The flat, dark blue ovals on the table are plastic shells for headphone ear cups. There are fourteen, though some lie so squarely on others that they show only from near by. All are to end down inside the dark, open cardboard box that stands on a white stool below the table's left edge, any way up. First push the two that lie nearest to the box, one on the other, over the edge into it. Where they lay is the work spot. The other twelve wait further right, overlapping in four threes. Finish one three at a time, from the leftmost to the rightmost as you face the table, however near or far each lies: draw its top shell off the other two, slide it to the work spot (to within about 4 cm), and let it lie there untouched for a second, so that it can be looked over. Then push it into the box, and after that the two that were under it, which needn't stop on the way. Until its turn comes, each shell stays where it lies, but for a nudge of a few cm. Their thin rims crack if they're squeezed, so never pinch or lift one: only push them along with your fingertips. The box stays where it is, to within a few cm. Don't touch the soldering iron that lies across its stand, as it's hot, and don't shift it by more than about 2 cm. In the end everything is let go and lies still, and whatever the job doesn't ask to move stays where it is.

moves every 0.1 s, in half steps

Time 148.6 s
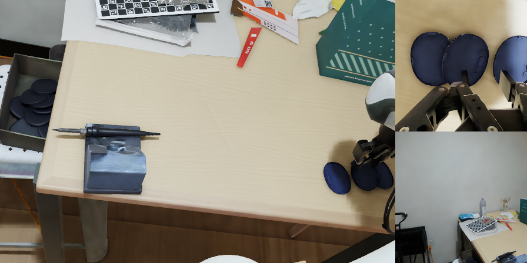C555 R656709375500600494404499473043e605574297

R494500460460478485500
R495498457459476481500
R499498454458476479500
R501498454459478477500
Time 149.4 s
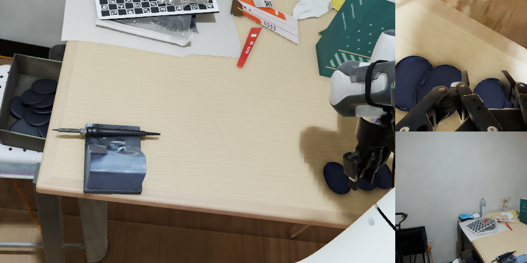C555 R653709362522587456413498451043e596575308

R496512459467480473500
R497518470475484478500
R497526478484490482500
R500530485490494486500
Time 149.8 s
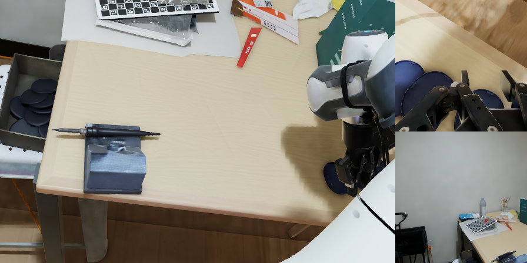C555 R651709359534578448417498444043e591577313

R501532489493496490500
R501530491495496491500
R503530497498498492500
R502532501500498492500
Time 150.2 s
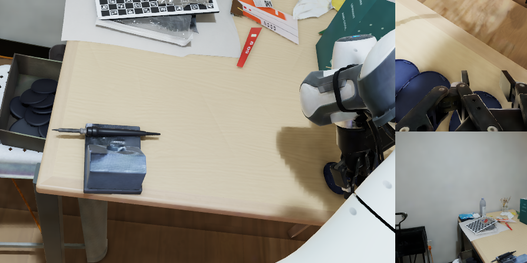C555 R650712357536576446418498443043e591578314

R503532503500498492500
R504528505500498494500
R506524506502500493500
R506520506502500493500
